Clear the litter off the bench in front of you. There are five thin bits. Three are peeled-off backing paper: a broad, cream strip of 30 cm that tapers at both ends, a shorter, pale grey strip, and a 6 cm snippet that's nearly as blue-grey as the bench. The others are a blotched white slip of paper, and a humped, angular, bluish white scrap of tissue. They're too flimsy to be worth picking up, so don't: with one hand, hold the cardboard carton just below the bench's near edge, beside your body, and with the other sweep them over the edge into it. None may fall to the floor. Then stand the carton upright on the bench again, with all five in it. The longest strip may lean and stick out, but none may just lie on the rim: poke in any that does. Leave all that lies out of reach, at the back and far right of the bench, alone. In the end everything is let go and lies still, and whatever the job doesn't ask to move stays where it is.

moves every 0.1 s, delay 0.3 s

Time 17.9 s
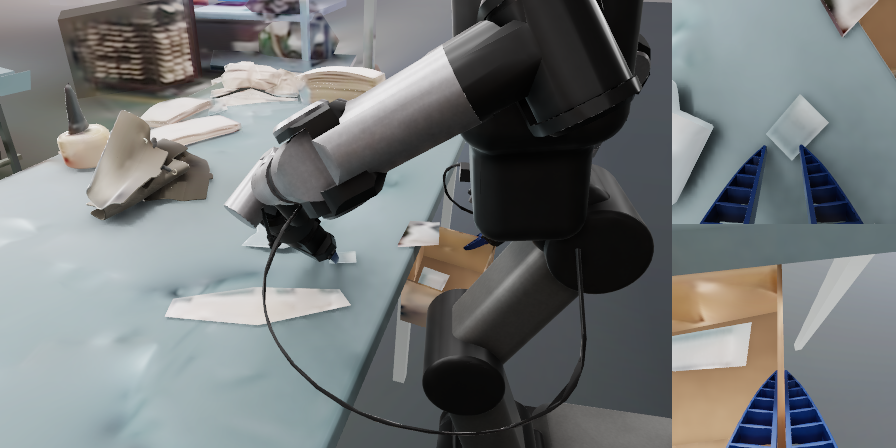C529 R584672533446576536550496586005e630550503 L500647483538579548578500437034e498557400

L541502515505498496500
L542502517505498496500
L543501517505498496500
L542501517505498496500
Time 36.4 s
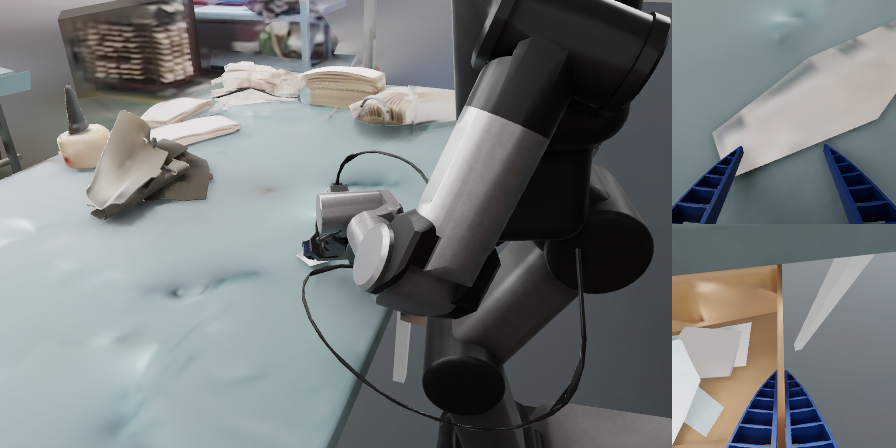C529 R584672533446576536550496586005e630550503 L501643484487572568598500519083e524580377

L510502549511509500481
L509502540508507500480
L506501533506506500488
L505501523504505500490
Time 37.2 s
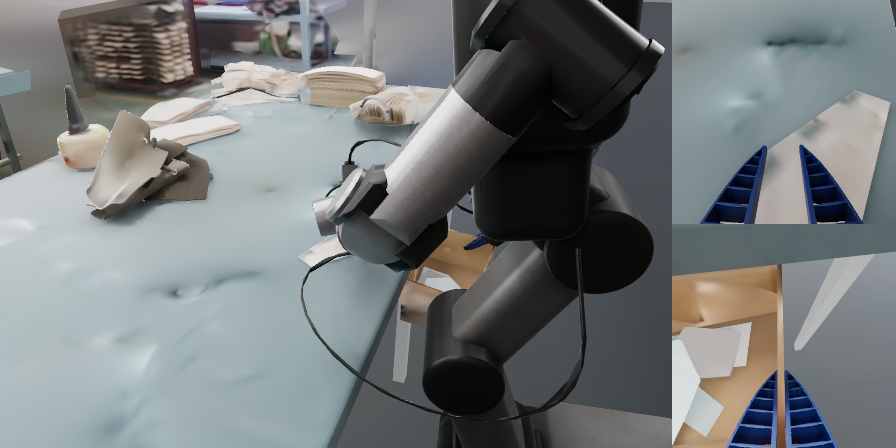C529 R584672533446576536550496586005e630550503 L508642515502553585600496501031e516575397

hold
hold
hold
L493499497
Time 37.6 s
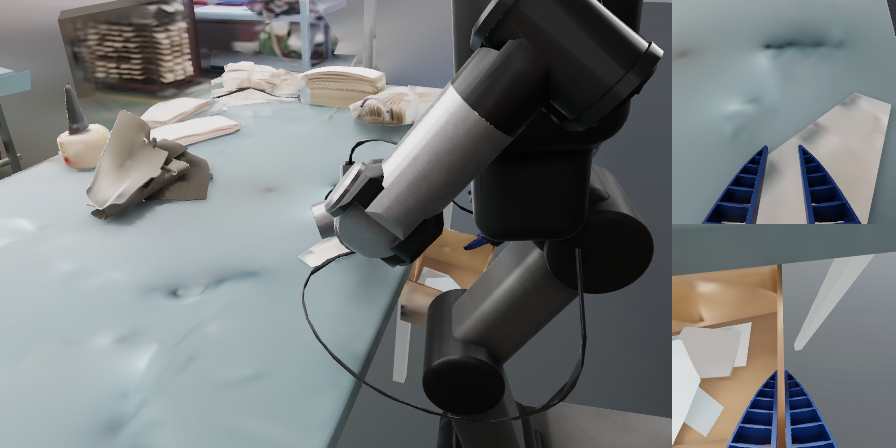C529 R584672533446576536550496586005e630550503 L508642515502553585600496500031e514573398

L487498493499500501500
L480504488
L479507487
L484514490
L493518495498501502500
L507512497498504502500
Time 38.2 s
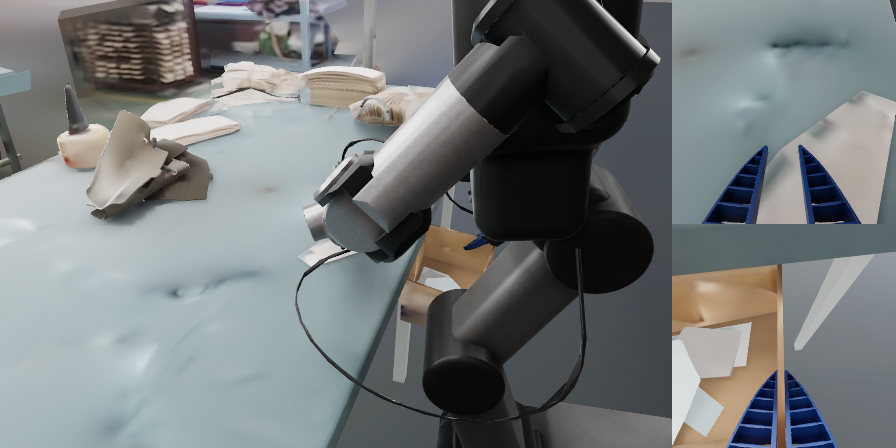C529 R584672533446576536550496586005e630550503 L502642512502553585600495501031e510569399

L513504494499506502500
L524501490499506500500
L531501486499508501500e505514475
L538501485499507498500
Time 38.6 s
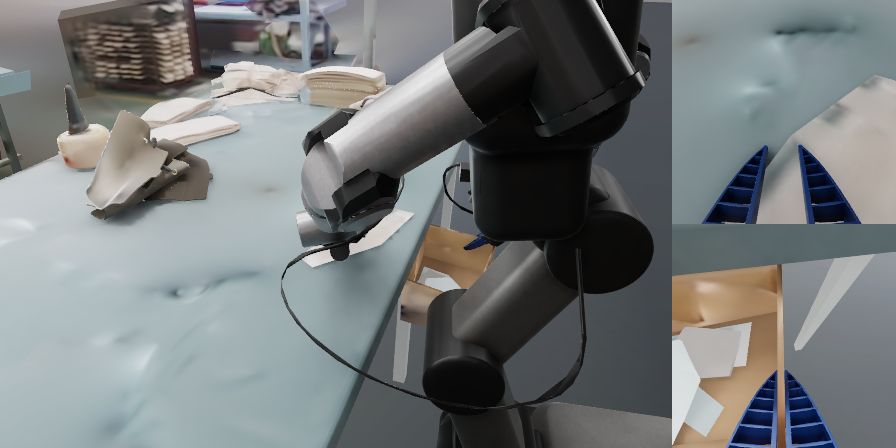C529 R584672533446576536550496586005e630550503 L503647511504554584600496498031e505564402

L538502484499508499500
L539501485499509499500e505508484
L537501485499509500500
L535501485499507499500
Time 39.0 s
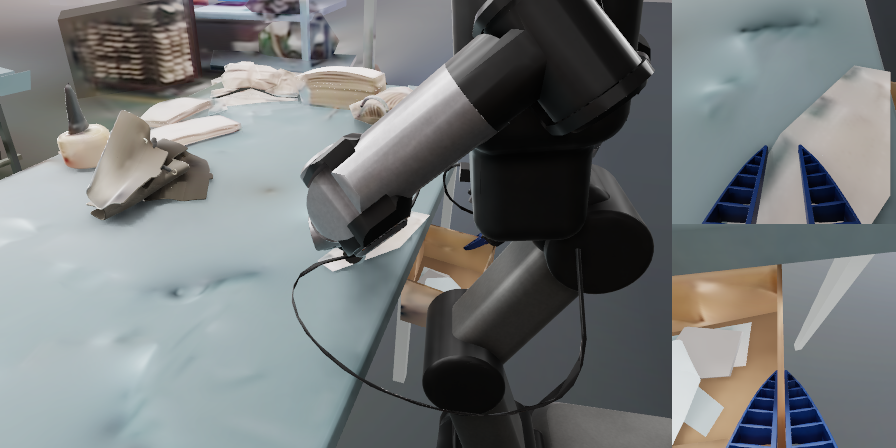C529 R584672533446576536550496586005e630550503 L518646506514555582599497486031e507568395

L533502486500507499500
L531502487500506499500
L530502487499506500500e511510488
L528502488499505500500
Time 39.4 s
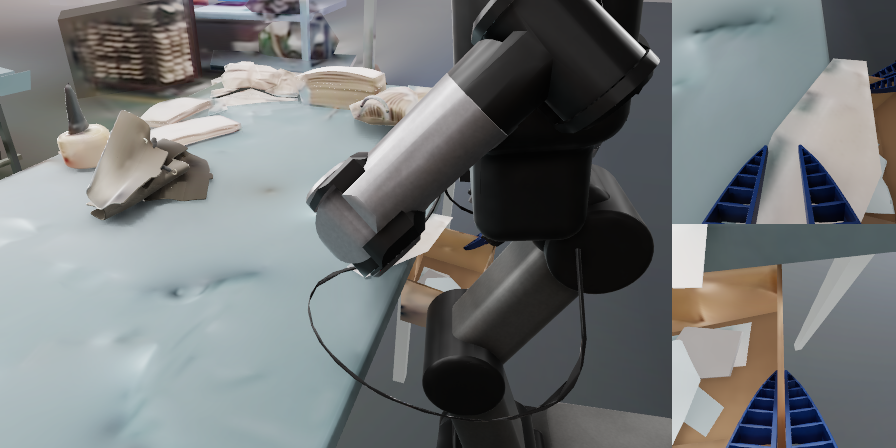C529 R584672533446576536550496586005e630550503 L532646500523555580596497474031e510572389

L527502489499504499500
L526502489500504499500
L526501489500504500500
L526500489499505500500
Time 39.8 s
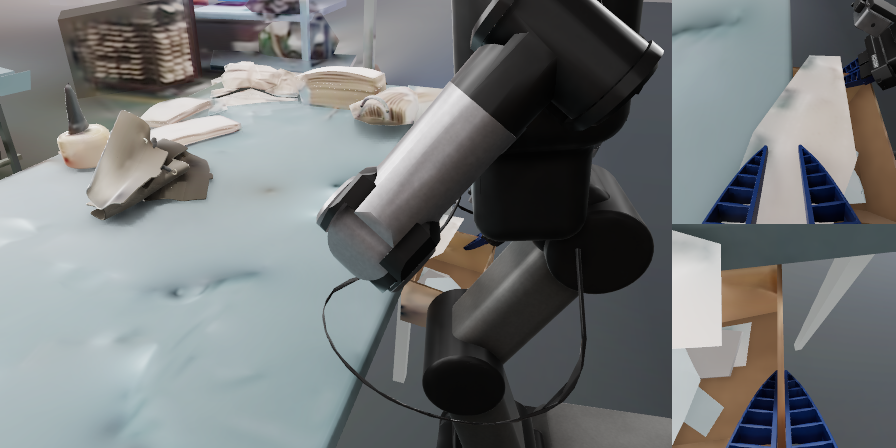C529 R584672533446576536550496586005e630550503 L544646496530556578594497466031e514575385

L526499489499505499500
L517490491500504500500
L511481493
L502473498e510505483
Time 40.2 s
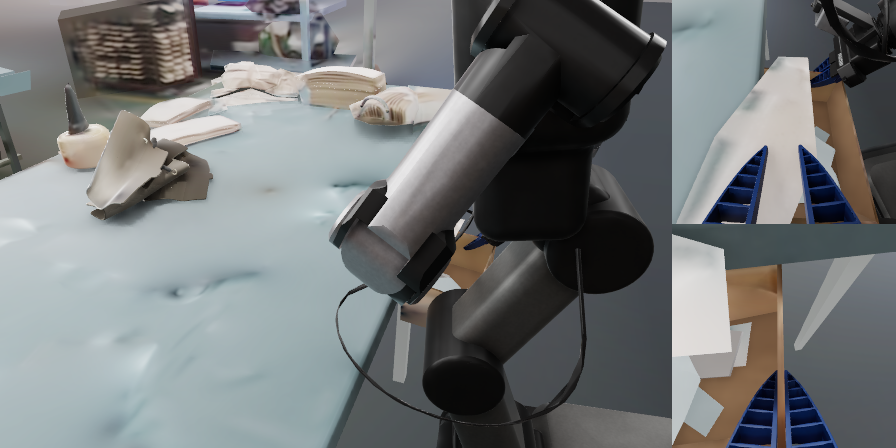C529 R584672533446576536550496586005e630550503 L554646493535556575592497460031e517577382

L500471499e509504485
L491470495500498500504
L485469491
L467475480499497501520
